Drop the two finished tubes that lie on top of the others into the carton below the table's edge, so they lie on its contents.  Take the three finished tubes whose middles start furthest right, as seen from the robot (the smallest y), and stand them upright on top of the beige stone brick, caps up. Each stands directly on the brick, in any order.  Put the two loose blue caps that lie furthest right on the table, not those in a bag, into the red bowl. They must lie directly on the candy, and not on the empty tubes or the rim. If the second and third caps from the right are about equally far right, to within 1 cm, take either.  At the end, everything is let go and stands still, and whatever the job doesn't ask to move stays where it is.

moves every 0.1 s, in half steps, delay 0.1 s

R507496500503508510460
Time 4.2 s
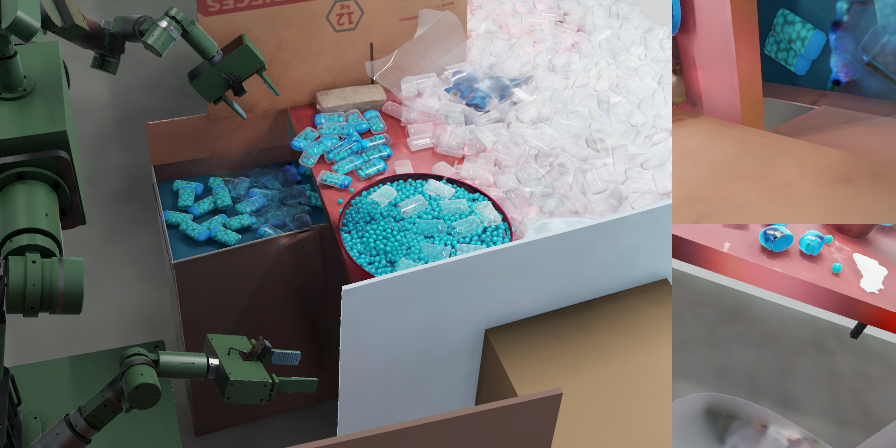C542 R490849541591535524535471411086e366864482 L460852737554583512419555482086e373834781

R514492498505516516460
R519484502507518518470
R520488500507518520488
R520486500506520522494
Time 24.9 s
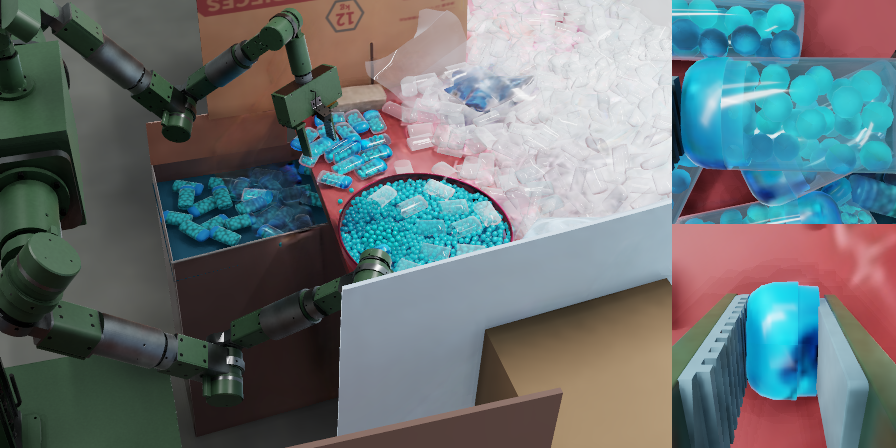C542 R543864548534594497492500400021e455848551 L493858707519597482431501428068e418843728

L500484500e504488525
L498486496506498492490e494496531
L496482499510496487490
L497484498508496489490
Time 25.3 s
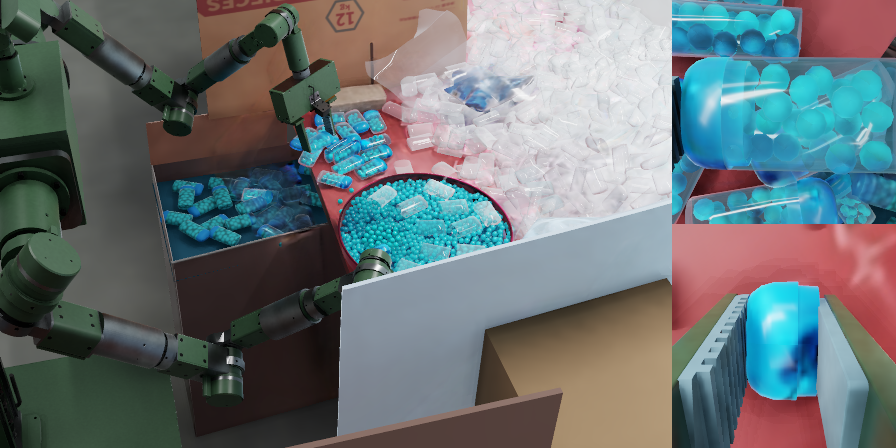C542 R543864548534594497492500400021e455848551 L493855706523596485432505427068e418842731

R500488500 L494484495513494482490
R500478500 L489480492519492474490e477514520
R500484500 L493488492512496484490e485504526
R499484502 L494490495512496484490
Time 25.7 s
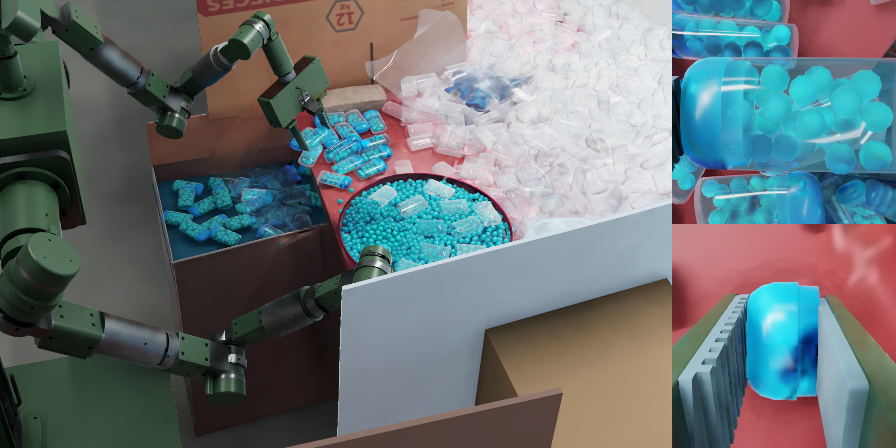C542 R543862549534594497491500400021e456847551 L491851705536593496437521425068e415844733

R500476503 L490482493519492474490
R500482503 L490490493512496484490
R500482503 L492488494512494484490
R499476504 L490480493518492476490e492502517
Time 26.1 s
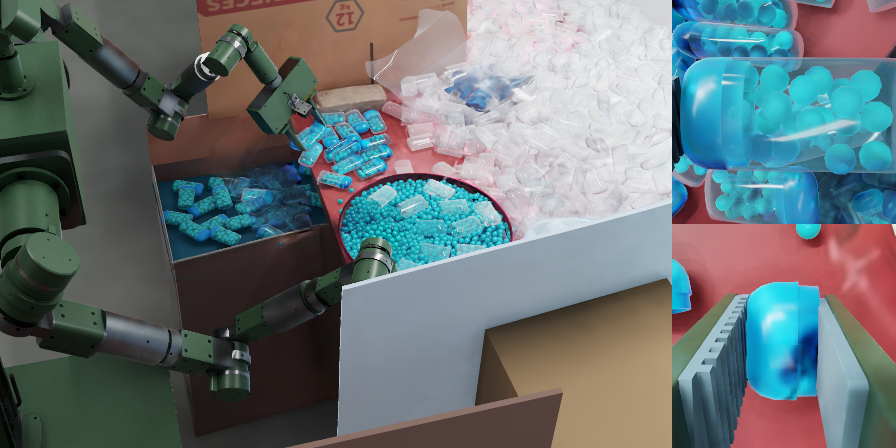C542 R543858549534594497491500400021e457845552 L490848704549587508445537425068e413846734

R502482504 L492488494512496484490e494496521
R502496501e499496512 L498498499505500496490
Re496498512
hold
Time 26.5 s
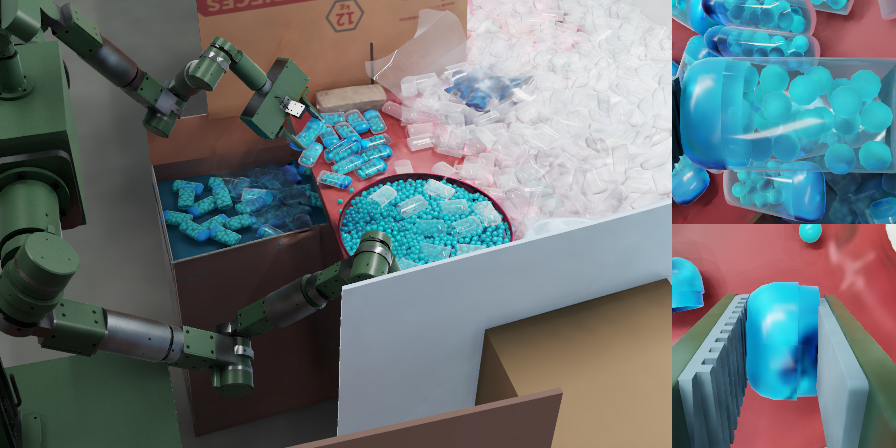C542 R543855550534594497492500400021e458844553 L489846703556582515450547427068e412846736

hold
hold
L499504494e496508492
L494510481497506498490e482530471
L488520463495512494490e461556443
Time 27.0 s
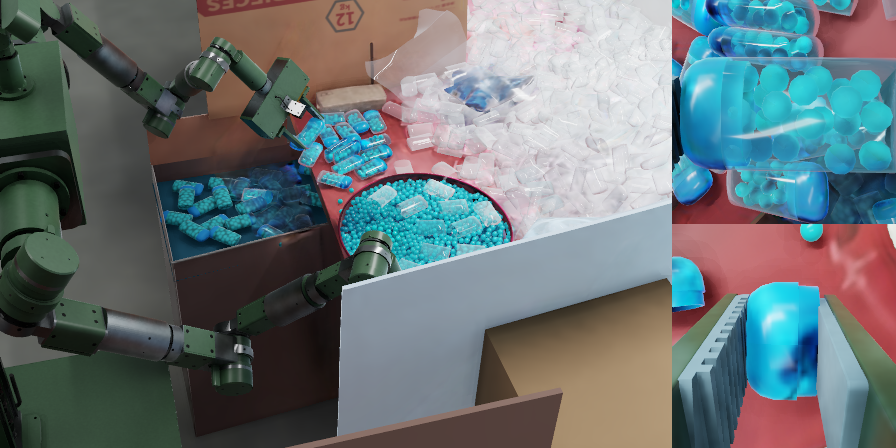C542 R543855550534594497492500400021e458844553 L489846702556581515450548427068e410848734

L478530456493512492490e443574417
L469534459492510491490e424580395
L456542469492506491490e404580378
L443548489494500495490e391570365
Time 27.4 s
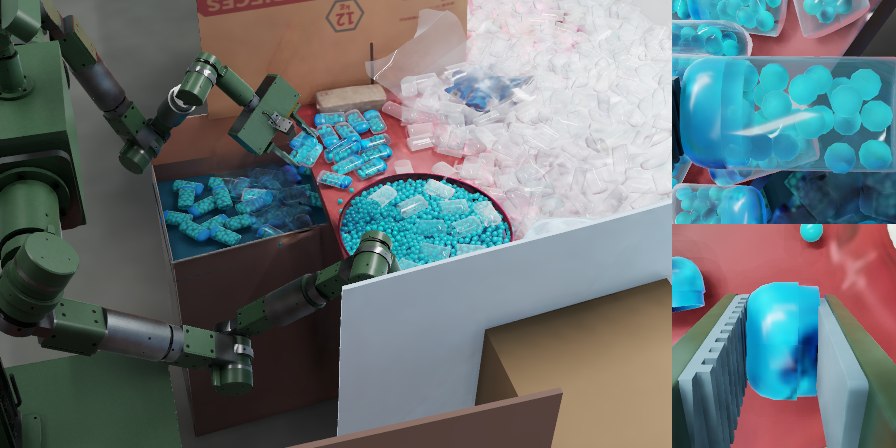C542 R543855550534594497492500400021e458844553 L484852694562578506447548430068e398862716

L430554510499494502490e388550366
L421560525501490506490e389532371
L414564535503488510490e392518384
L414556538506488512490e410504400
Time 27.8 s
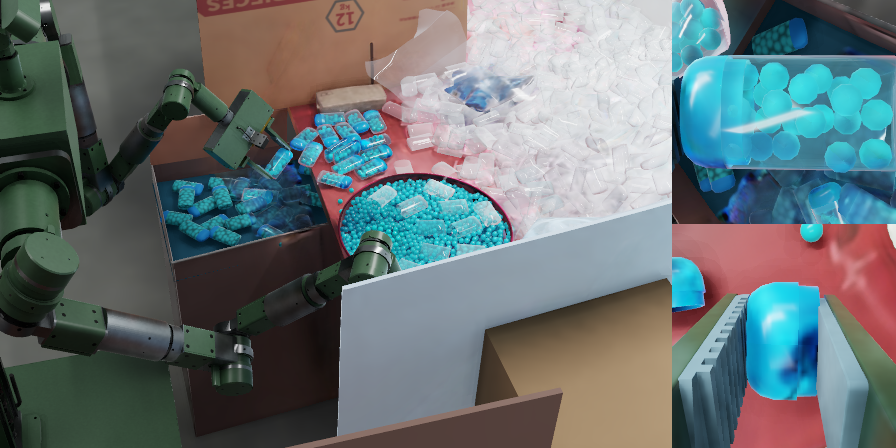C542 R543855550534594497492500400021e458844553 L469863698562578509450548428068e376872690

L430544530506490512490e435496426
L454528518502494507490e459494454
L481512506e484498481
L497502500
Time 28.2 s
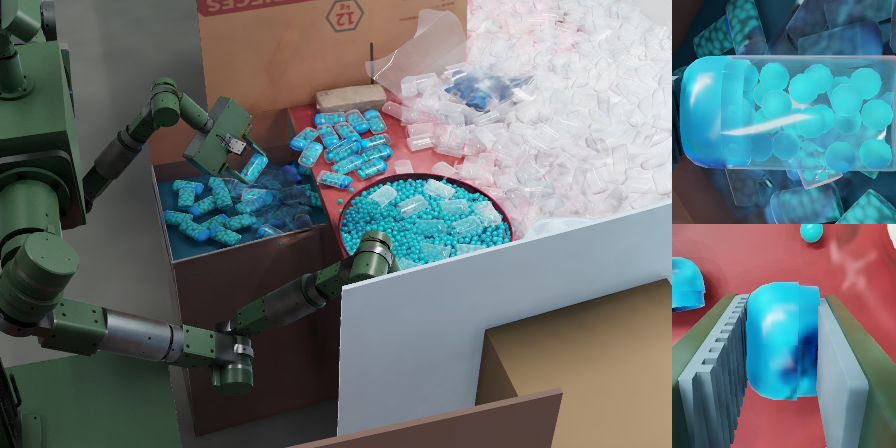C542 R543855550534594497492500400021e458844553 L457871703556581515451548427068e363873676

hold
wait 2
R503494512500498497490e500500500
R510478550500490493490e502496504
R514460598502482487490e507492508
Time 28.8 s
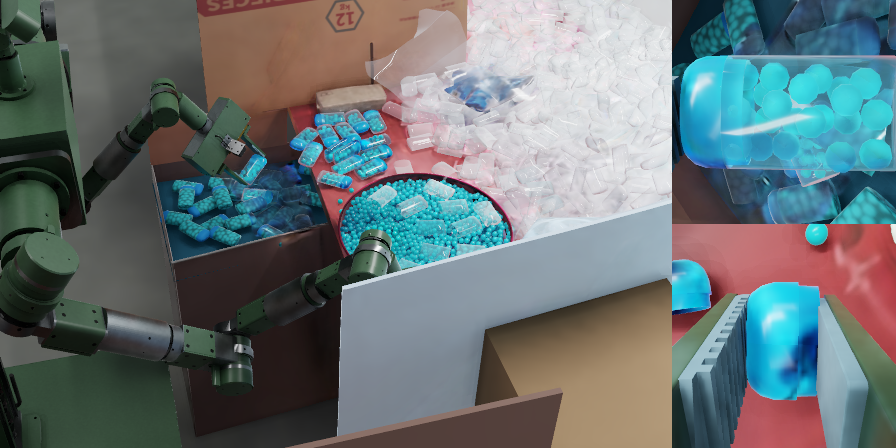C542 R544854552535594498493500400021e458844554 L456871703556581515451548427068e362873675

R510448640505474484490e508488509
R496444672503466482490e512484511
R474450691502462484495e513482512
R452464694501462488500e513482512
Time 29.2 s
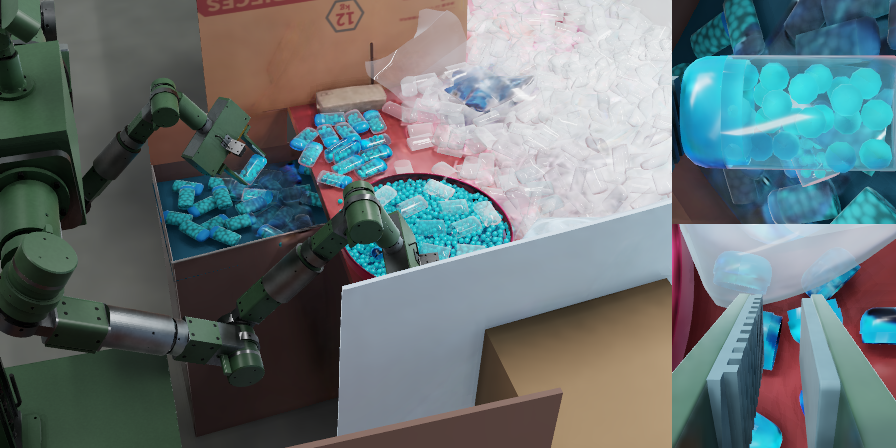C542 R544844584546589509514503401013e460841555 L456871703556581515451548427068e362873675

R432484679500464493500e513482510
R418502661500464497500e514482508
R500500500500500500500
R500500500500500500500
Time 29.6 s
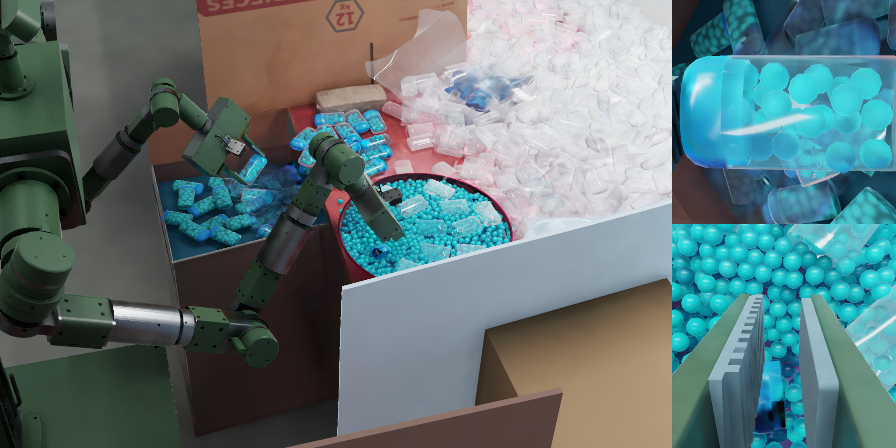C542 R532841616546586521537502407013e463838557 L456871703556581515451548427068e362873675

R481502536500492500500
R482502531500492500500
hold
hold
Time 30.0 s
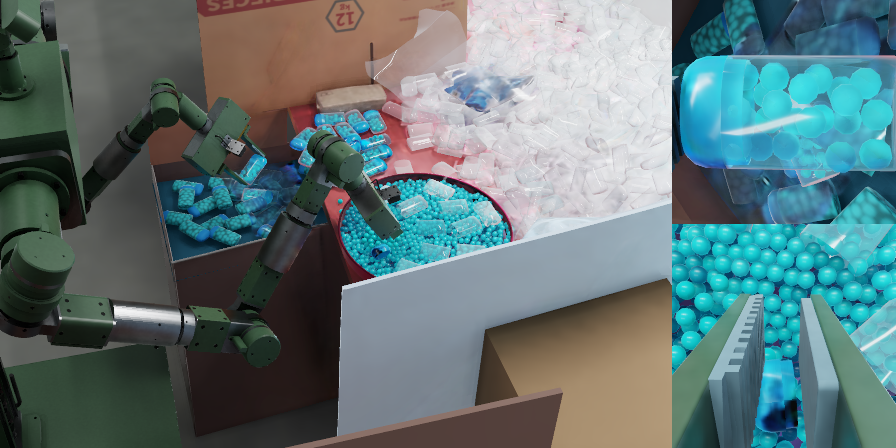C542 R530841619546586521539502408013e463837557 L456871703556581515451548427068e362873675

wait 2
R498498499 L500512500
L500524500
L498524499e480516553
R500500500500500500538 L497514500499500502515e491514551
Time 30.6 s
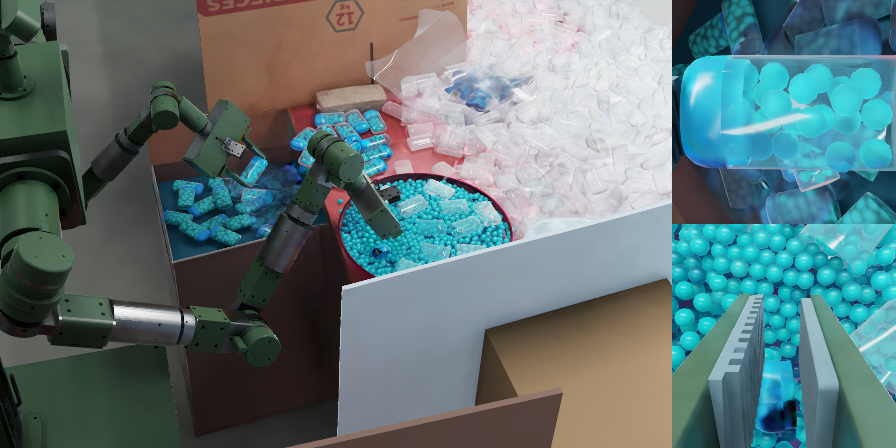C542 R530841619546586521539502408013e463837557 L457873703557581515452548427068e360873676

R500500500500500500538e494502508 L499504504502500501515
R500498500500500500522e493502510 L502500501500500500508
hold
hold
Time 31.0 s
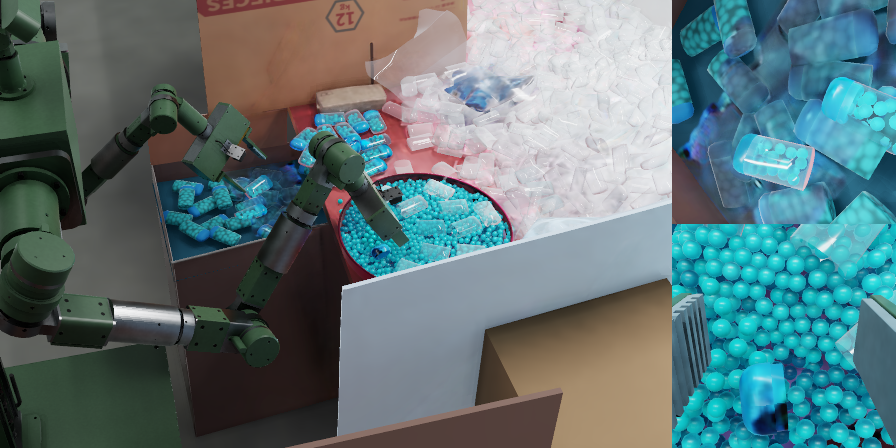C542 R531840618546586521538502408050e463838557 L456875704556582515451547427083e359875682

hold
hold
R501490496500506500500
R503482490498512499500
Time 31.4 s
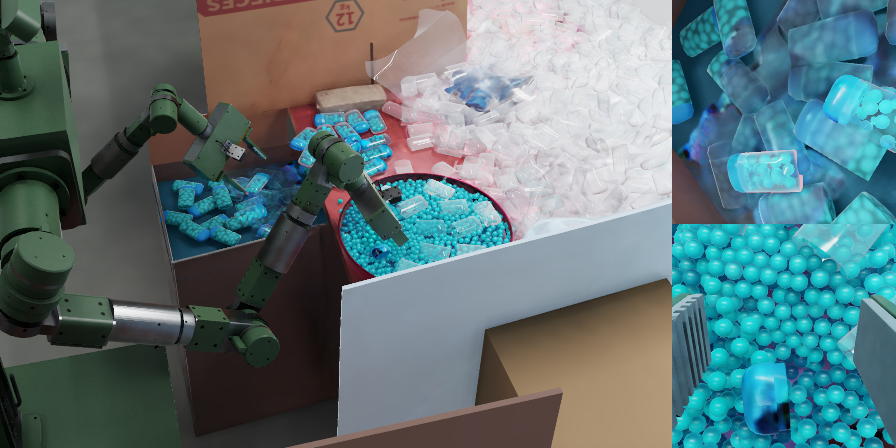C542 R531840618546586521538502407050e463837558 L456875704556582515451547427083e359875682

R505478484500516497500 Le501508538
R504480481501520496500 Le502508547
R504488488500512497500e490500520
R504488488498512499500e488498523
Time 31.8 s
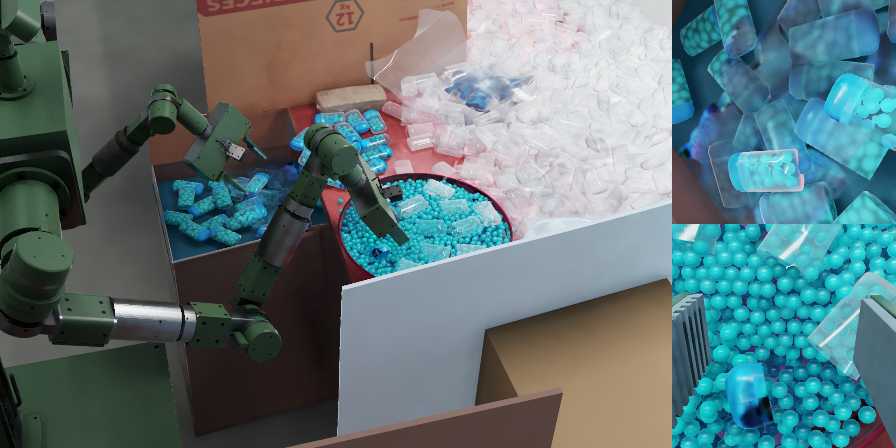C542 R532836615550585515527501404050e463836559 L456875704556582515451547427083e359876686

R503484482500520497500
R501488488501514498500 Le503506540
R502488487501514498500 Le503506540
R503484482500518497500
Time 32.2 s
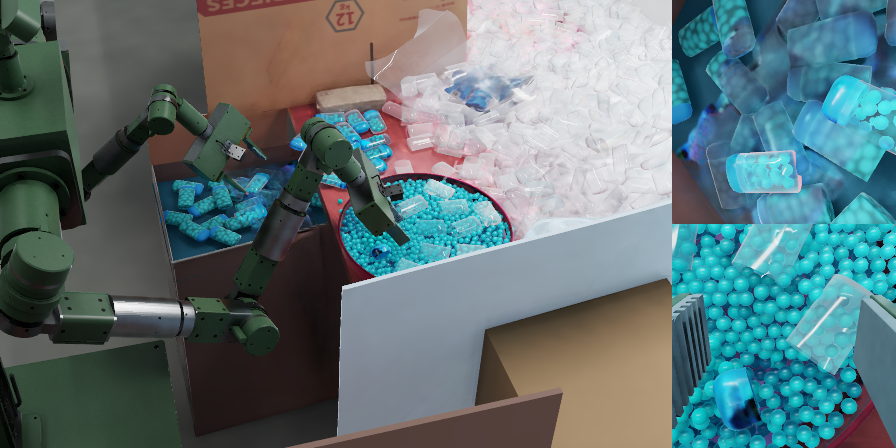C542 R533834611552585509516501401050e462835562 L456875704556582515451547427083e359876689

R504488488500512497500e490496520
R504488488500514497500e488496523 L500488497500500500466
R503484482500520497500 L498478499500498500466
R501490488498512499500 L500484500500498500481e520500523
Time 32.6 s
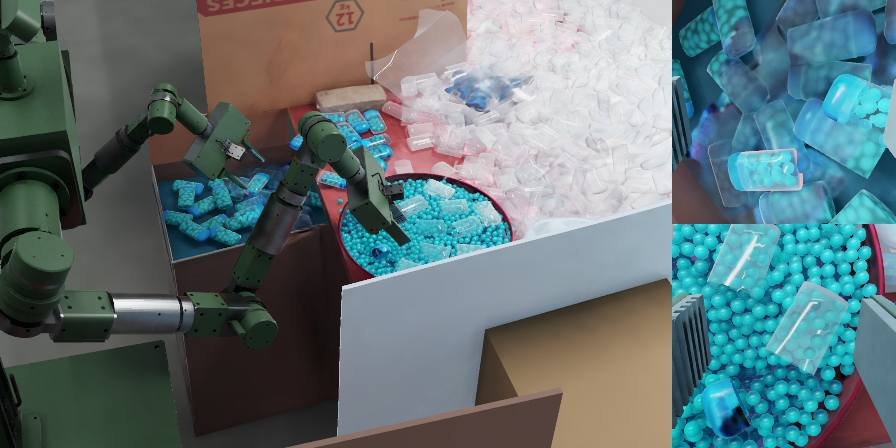C542 R533831608555584502504500400050e461834565 L456874704555582515451547427060e361876690

R504488488498512499500 L501484498494496505495e542494517
R504484481500518497500 L500478497489492512500
R502488487500512497500e490496520 L501482498491494508500
R502488487500514497500e488494523 L502482497488490513500
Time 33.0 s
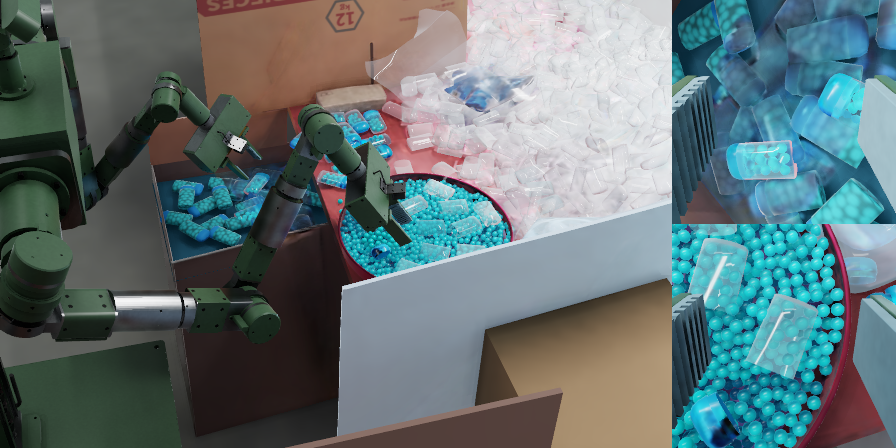C542 R534828605556583496493500400050e462832567 L456869703551585513451541423049e370874690

R502484484500520497500 L499478494482482521500
R501488488500512500500 L501482496488488513500
R504488488501512498500 L501482496486488512500e555478504
R504484481500520497500e494490518 L498478496480484520500e573468500
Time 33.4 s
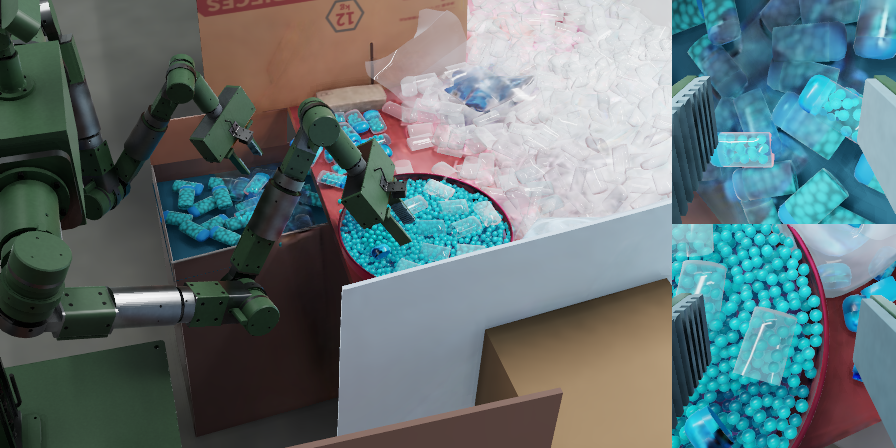C542 R535825602557582489482500402050e461830570 L456866702540591507455526415049e383869684

R502488487498514499500e492492521 L504480498488490513500
L503490500
hold
Le500504513
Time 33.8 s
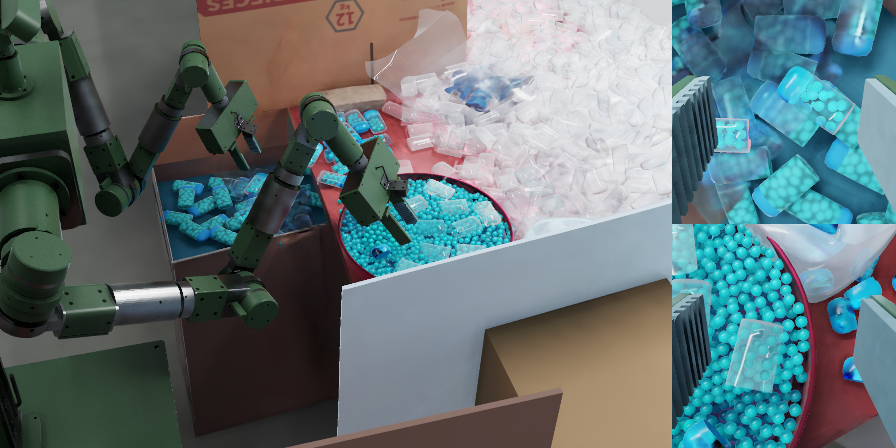C542 R535823600556581485475500403050e460829572 L456863701533594502458517411049e392865681

Le498504516
Le498504516
R516534472501506498500e499524474
R543608410501522496500e497572418
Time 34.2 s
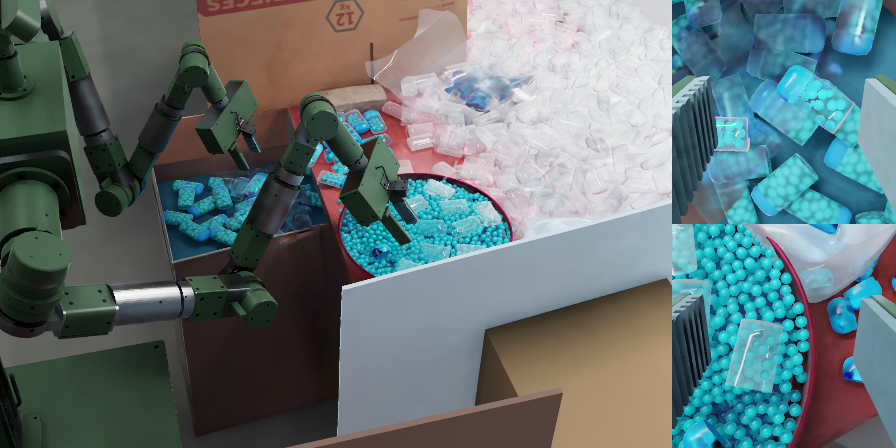C542 R536824599556581485474500403050e460831570 L456863701533594502459517410049e392865681

R551666356498532496500e488602373
R532636378497522498500e482580394
R511560446497508500500e491534453
R503512490
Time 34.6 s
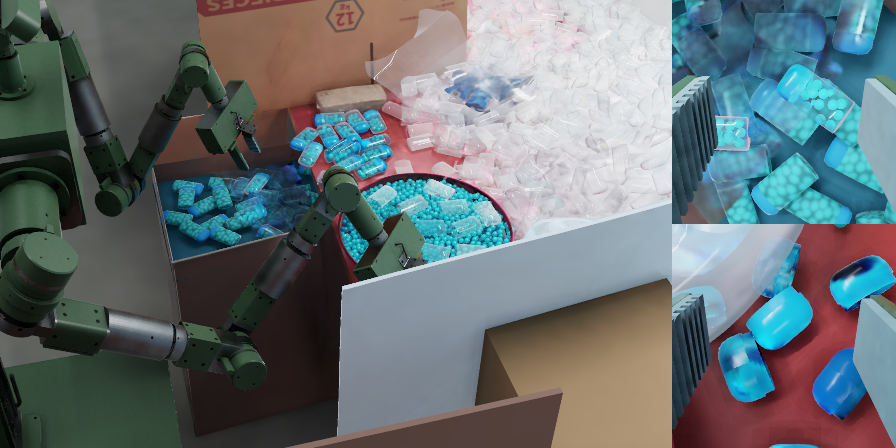C542 R543850577554580475458500409050e458845552 L456863702533595503459517410049e392865681

hold
hold
hold
R503502500500486493470
R506504499501472488470
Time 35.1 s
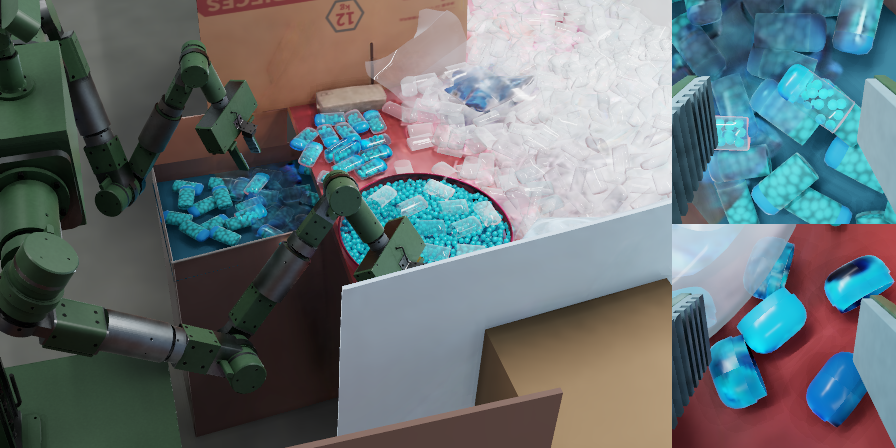C542 R544850577556579476461501408043e457847550 L456863702533595503459517410049e392865681

R507508498500468487485
R508510496498468489500
R508508496500468487500
R505508496500468487500
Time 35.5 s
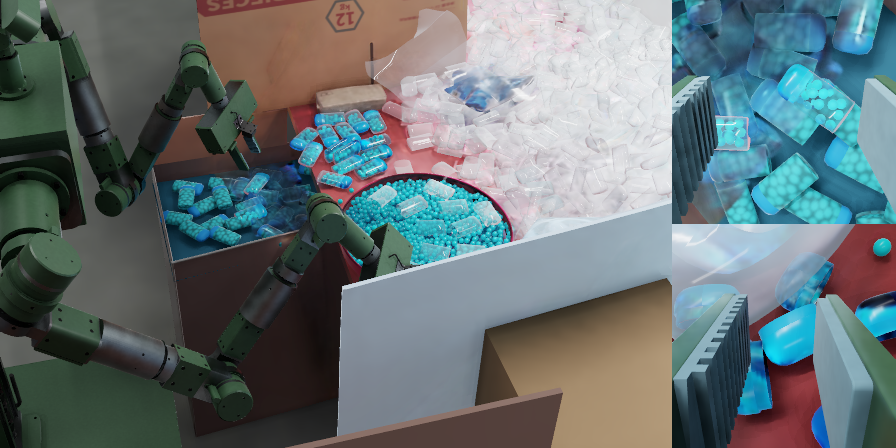C542 R545851578568573491484503401022e453854540 L456863702533595503459517410049e392865681

R505510496500468487500
R508508496500468487500
R506508495500470487500
R506508495500470487500
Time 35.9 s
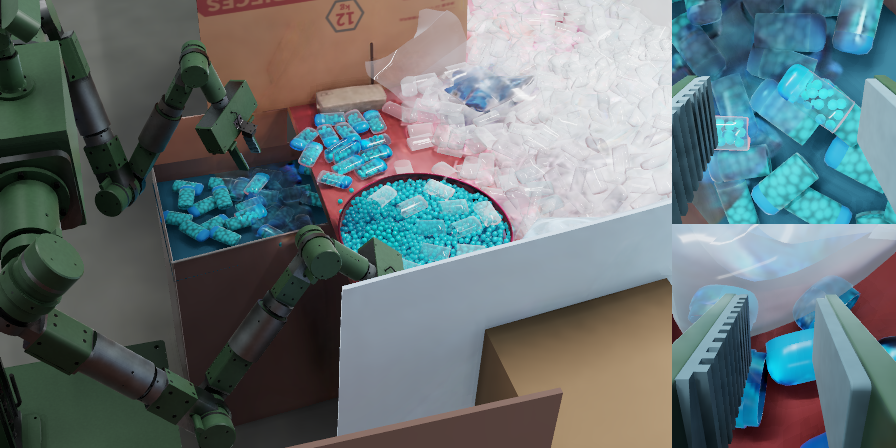C542 R547852578575566509509503400022e448860528 L456863702533595503459517410049e392865681

R506508499500468487500
R505508496500468487500
R507510498499478492500
R508514496499486494500
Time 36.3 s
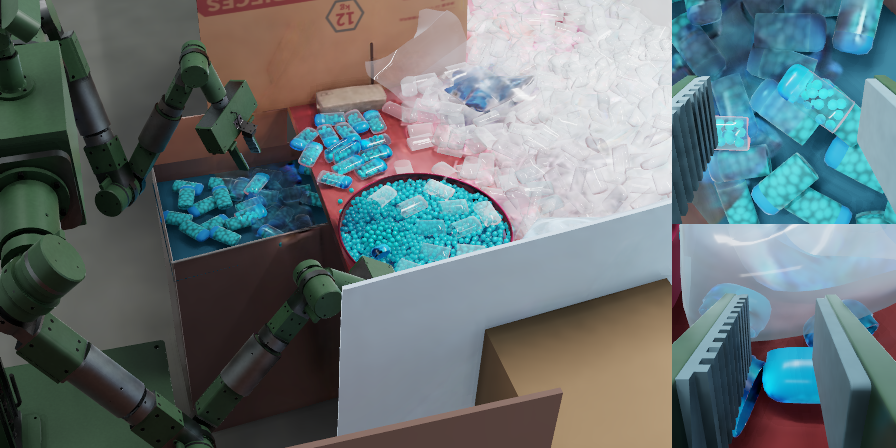C542 R548854577576559526532501405022e443862516 L456863702533595503459517410049e392865681

R507516500500492497500
R508520499
R506514499
R502510501
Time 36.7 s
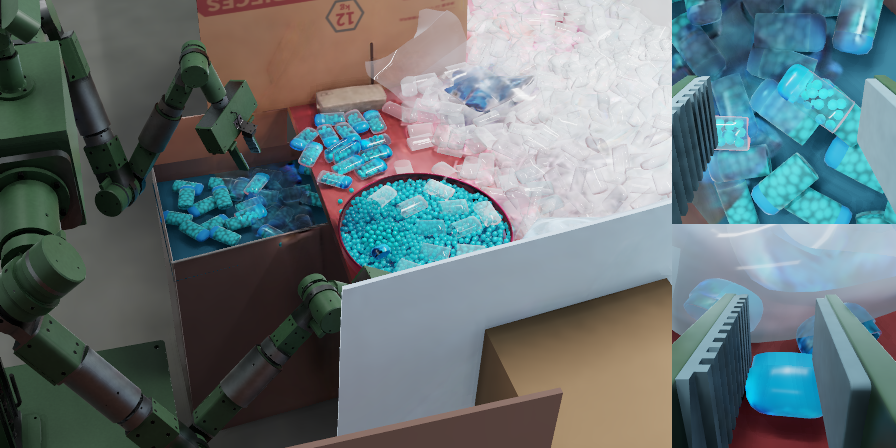C542 R550856577576557530536501407022e442863512 L456863702533595503459517410049e392865681

R502508501
R500510500
R499506494500514503500
R498502489498526506500
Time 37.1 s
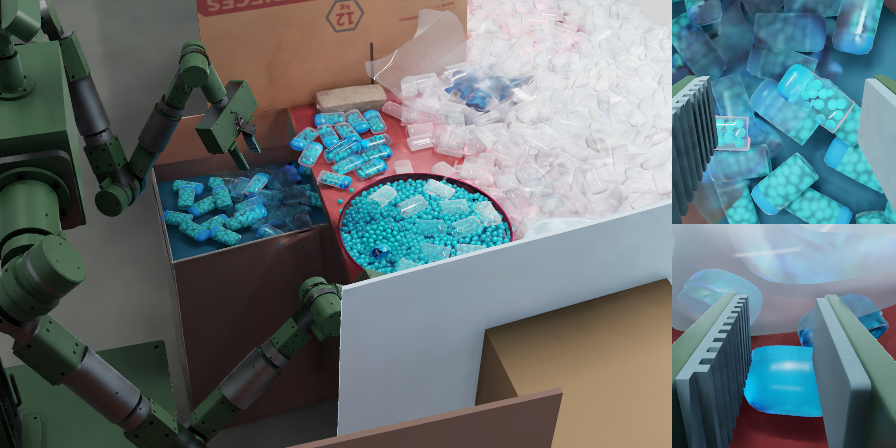C542 R550858577577558528534501406022e441863513 L456863702533595503459517410049e392865681

R497500490497530508500
R497500490498532509500
R495500494500536510500
R493500492499536512500
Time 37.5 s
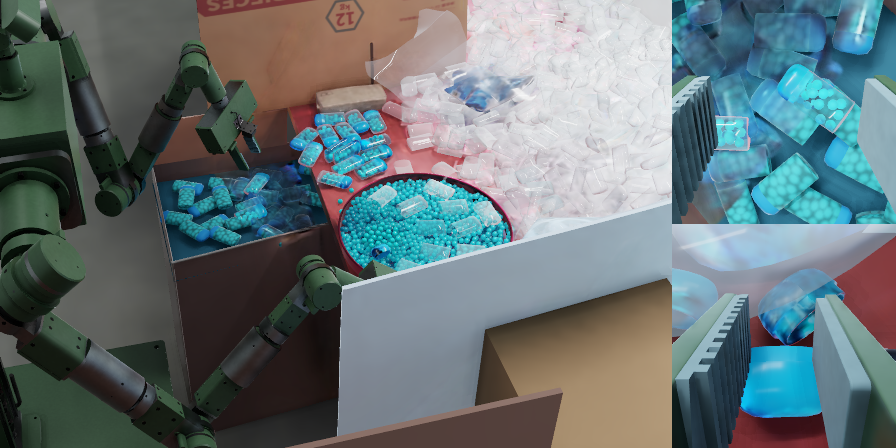C542 R550859574577563509511501401022e443863523 L456863702533595503459517410049e392865681

R492500494499534512500
R493496492502534511500
R492498494502532511500
R492498494501532508500
